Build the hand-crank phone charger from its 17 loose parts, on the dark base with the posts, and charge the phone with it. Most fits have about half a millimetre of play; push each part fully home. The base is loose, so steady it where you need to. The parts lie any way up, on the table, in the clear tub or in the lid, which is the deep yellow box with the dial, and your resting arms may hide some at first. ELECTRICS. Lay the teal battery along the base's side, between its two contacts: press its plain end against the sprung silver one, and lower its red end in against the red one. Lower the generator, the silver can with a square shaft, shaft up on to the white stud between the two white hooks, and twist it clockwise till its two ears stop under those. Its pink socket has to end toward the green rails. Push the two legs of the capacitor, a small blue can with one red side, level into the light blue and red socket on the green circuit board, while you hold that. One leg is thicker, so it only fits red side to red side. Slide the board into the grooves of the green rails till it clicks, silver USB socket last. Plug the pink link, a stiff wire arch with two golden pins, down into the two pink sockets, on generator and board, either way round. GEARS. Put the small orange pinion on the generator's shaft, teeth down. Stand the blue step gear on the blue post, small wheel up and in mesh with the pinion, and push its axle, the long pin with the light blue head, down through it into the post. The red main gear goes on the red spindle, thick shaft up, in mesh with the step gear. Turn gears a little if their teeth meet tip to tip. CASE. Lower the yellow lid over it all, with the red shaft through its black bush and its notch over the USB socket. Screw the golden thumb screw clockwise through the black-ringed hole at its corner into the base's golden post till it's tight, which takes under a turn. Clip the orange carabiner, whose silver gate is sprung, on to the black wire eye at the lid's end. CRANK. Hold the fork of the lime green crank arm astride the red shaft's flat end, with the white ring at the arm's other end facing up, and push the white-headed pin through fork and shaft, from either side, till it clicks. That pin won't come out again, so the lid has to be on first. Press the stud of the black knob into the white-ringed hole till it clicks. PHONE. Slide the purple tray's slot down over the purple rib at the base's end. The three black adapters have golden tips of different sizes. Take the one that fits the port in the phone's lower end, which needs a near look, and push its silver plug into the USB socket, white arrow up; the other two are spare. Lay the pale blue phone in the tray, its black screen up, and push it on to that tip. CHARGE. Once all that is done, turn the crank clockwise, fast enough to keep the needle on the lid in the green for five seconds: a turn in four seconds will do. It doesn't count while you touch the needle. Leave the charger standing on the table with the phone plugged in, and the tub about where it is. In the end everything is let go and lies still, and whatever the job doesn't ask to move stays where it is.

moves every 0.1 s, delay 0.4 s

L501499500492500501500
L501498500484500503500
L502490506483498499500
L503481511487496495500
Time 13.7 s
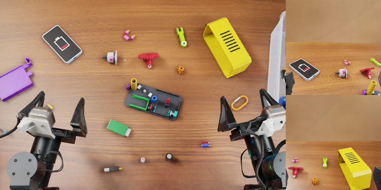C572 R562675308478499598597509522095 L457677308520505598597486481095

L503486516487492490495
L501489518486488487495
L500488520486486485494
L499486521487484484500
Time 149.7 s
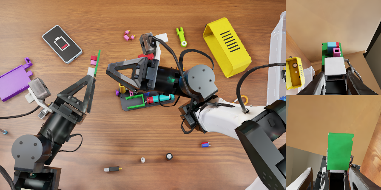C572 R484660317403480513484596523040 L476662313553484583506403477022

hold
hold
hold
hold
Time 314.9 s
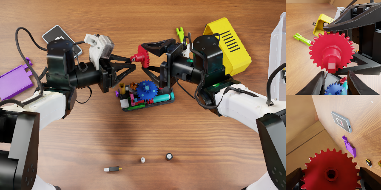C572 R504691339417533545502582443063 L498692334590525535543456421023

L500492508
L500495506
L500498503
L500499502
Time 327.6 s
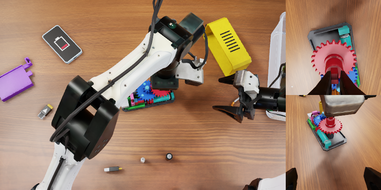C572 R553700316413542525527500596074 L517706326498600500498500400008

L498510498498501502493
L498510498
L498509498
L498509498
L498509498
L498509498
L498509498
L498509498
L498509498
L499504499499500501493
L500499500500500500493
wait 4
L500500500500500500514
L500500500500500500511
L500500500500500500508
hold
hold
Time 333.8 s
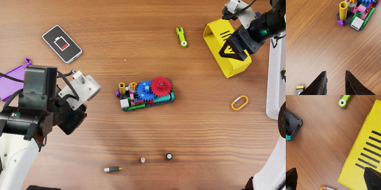C572 R562690346457590505565527571075 L464693307529587540572508431019

R508503510496510485500 L483495489506494490500
R509504510496512483500 L496497493505500492500
R510504512497514481500 L505501495503503494500
R510506513497516479500 L507504496501504496500
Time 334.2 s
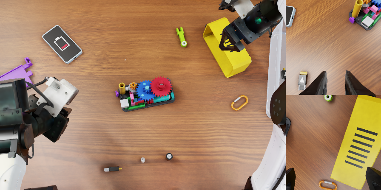C572 R564691351468595501574524562079 L454691303530582549583503444019

R511507512497517478500 L506505496500503497500
R511511508498513483500 L505505496500502497500
R511512505499509489500 L504505496500502497500
R510511501499505493500 L503503497
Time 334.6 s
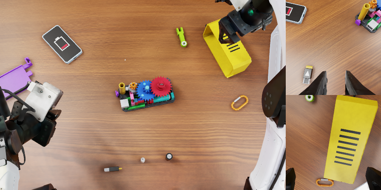C572 R565691355483599501584514553079 L450689302531578554586501449019

R508513501499503495500 L502501499
R507516498498502496500
R507517497497501496500
R507513496497501497500
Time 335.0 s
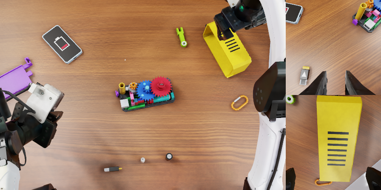C572 R566692358495600501590504543079 L451690301534578553585499447019

R506509496498501497500
R505509495498500497500
R505507495498500497500
R504504496498500497500
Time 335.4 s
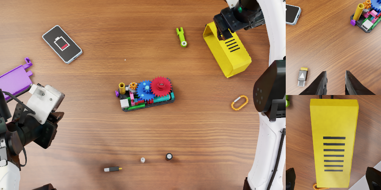C572 R566695359496600501591503542079 L452690301535577553584499446019

R504503496499500497500
R504503497
R503501497
R502497500
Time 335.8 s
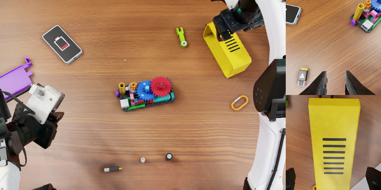C572 R567696359497600501591503542079 L452690301535577553584499446019

R501496501
R500496501
R499496501
R499496500
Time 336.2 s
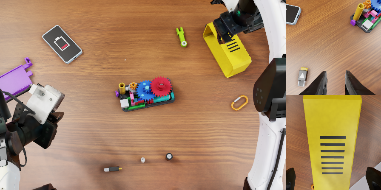C572 R568698358499600499591502542079 L452690301535577553584499446019

R499496500
R500496500
R500496500
R499496500
R499497500
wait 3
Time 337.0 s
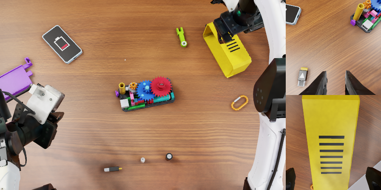C572 R568698358499600500591501542079 L452690301535577553584499446019

R500509500
R500516500
R499520499
R499516498
R499512498
R500511499499501500500
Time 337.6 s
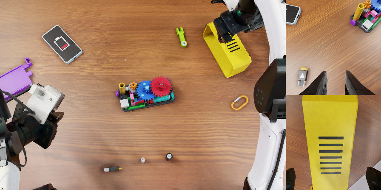C572 R568698358499600501591500542079 L452690301535577553584499446019

R500510499
R500510500
R500512499
R500512498
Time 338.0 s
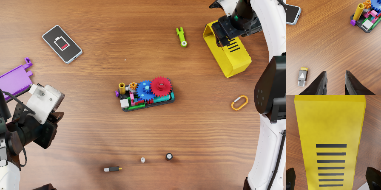C572 R568704358499600500591501542079 L452690301535577553584499446019

R500509498
R500506499
R499503500
R499503500
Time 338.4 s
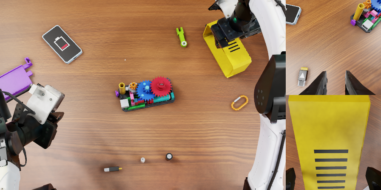C572 R568706358499600500591500541079 L452690301535577553584499446019

R500503500
R500503500
R500503500
R500503499
R500503499
R500503499
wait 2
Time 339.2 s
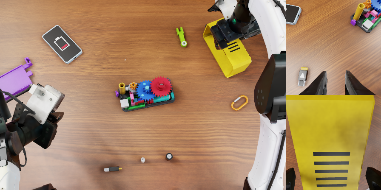C572 R568707358499600500591501541079 L452690301535577553584499446019

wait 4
R500501500499500500460
R500502500499500500460
R500501500500500500460
R500501500500500500460
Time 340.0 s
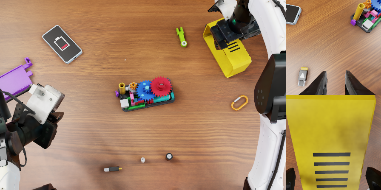C572 R568708358499600500591501541079 L452690301535577553584499446019

R500501500500500500460
hold
hold
hold
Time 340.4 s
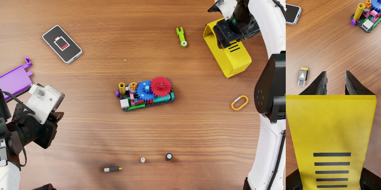C572 R568708358499600500591501541061 L452690301535577553584499446019

hold
R497487500501502501490 L504499502504503504505
R494472500501504502490 L509497505509506508505
R493465503503505503490 L510496505510507509500
R487457506507510504490 L510497504510508510506
R480456503508514506490 L509498505510508511506
R478457499507514507490 L508498504509507510500
R473448500510516508490 L508498504510507511506
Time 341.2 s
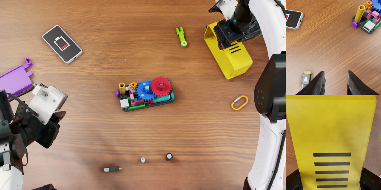C572 R568705356499600498592502539061 L453690302533575557582507444023

R471440499512518509490 L509498505511508512506
R474443499511516508490 L508498504509507511500
R469448495510518509490 L508498505511507512506
R465454492509521509490 L509497507513508514506
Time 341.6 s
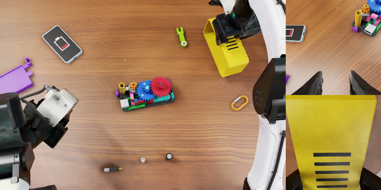C572 R564699356497600498596504527061 L456688304531571563576521439030

R465460490504524509490 L511497507514509516508
R467466490500525509490 L510497507515510517506
R471472493497527509490 L509497507515509517508
R472476496497527508490 L509497507515510517505
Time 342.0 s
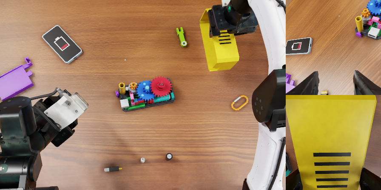C572 R556689354492600505599507511061 L460687306530565570567538436039

R469485496495527508490 L510496507516510518508
R467494495493526508490 L511496507516510518506
R466497494492526508490 L511497507516510518508
R467495493492527508490 L511499507515510519506
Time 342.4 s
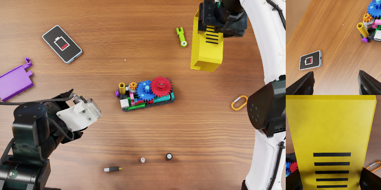C572 R547680350488599507598513487061 L465685309529556578552559438049

R467494492492527508490 L511499507515510519508
R466494492492527508490 L512499507515510519506
R466495493492526509490 L512500506515510519508
R465495493492526509490 L513500506515511519506
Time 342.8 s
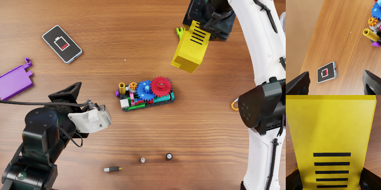C572 R538679349484599504591516462061 L469683312531545584534577446060

R466495490491527508490 L513500506515511519508
R467496488491527508490 L515500505515512519506
R466497489492527508490 L516501504515512519508
R467496486492527507490 L516501505515512519506
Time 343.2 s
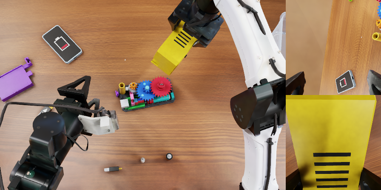C572 R529678346479598500577517439061 L474681314535534587515590459070

R467489485494528507490 L518501504515513519508
R468483485496528508490 L519501503515514519506
R479478488498521507490 L516502500510511514500
R482477489499519506490 L514503500509510513506
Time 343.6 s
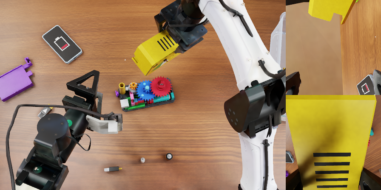C572 R519681344474597498558514420061 L478679317538523589496597476081

R482479491500518506490 L512501502509509512506
R481481490500517506490 L511499503509509512500
R487481490500512504490 L511501504506507509500
R494481493501508504490 L511499505505506505500
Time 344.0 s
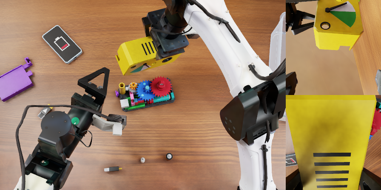C572 R510682341471596500536511407061 L481679320543518588478597491090

R498481497502504503490 L510498506503504502500
R499481497503502503490 L510496507502503501500
R498481497503500503490 L510494508
R499481497504500503490 L510490510503502500500
